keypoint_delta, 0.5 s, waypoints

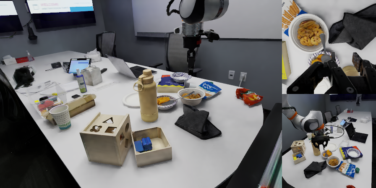R 214 254 739, 0 100 1, -26 1 -97, 40. Camera 484, -4 43 90, 99 10 0

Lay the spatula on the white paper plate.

R506597559497501502501499491
